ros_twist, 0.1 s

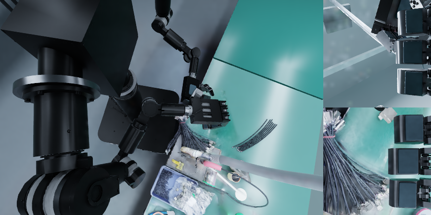R 413 -70 203, -13 -3 -99, -88 46 10, 11, tips -110 -71 126, -92 -89 115, -66 -104 116, -44 -123 112. L 455 42 156, 68 -18 71, -44 -87 21, 25, tips -112 69 129, -97 98 126, -74 117 126, -51 135 118. Base. Camera 254 -320 920, -6 31 -95, 98 19 0

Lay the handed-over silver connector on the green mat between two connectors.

right_twist: {linear: {x: 0.128, y: 0.147, z: 0.009}, angular: {x: 0.00, y: 0.02, z: -0.13}}
right_gripper: {position: 0.011}
right_thumb: {thumb_x: 0.000, thumb_y: 0.000, thumb_z: 0.000}
right_index: {index_x: 0.000, index_y: 0.000, index_z: 0.000}
right_middle: {middle_x: 0.000, middle_y: 0.000, middle_z: 0.000}
right_ring: {ring_x: 0.000, ring_y: 0.000, ring_z: 0.000}
left_twist: {linear: {x: 0.016, y: -0.111, z: 0.001}, angular: {x: 0.10, y: -0.13, z: -0.04}}
left_gripper: {position: 0.024}
left_thumb: {thumb_x: 0.000, thumb_y: 0.000, thumb_z: 0.000}
left_index: {index_x: 0.000, index_y: 0.000, index_z: 0.000}
left_middle: {middle_x: 0.000, middle_y: 0.000, middle_z: 0.000}
left_ring: {ring_x: 0.000, ring_y: 0.000, ring_z: 0.000}
cmd_vel: {linear: {x: 0.000, y: 0.000}, angular: {z: 0.00}}
